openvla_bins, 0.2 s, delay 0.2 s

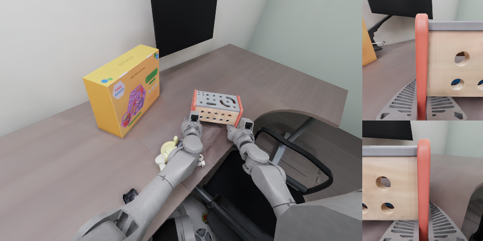R 288 9 833, 5 -41 91, 99 14 1, 20. L 59 -22 834, 6 -41 91, 99 13 0, 20. Base. Head -12 48. Camera 625, 9 -67 -74

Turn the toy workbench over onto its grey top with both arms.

129 129 128 128 129 129 75 127 127 128 129 128 128 76 128 128 128 128 128
